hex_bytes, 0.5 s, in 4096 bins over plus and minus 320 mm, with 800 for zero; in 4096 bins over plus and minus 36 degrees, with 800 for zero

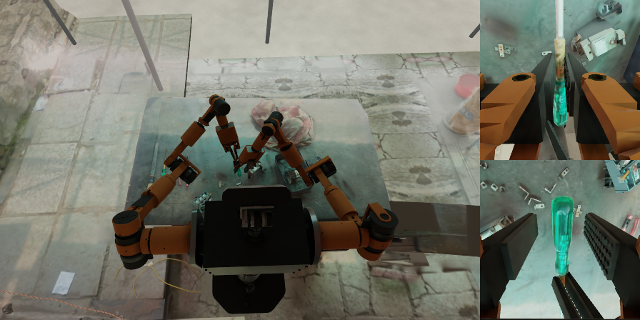R -8 1148 533, -33 94 -8, -92 -34 -19, 44. L -34 1157 612, 23 92 -30, 96 -17 20, 8. Camera 1322, -1 89 46, 100 1 0

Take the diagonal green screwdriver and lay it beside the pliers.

8007FC7097FF7FF80260E800800800800800800FFF
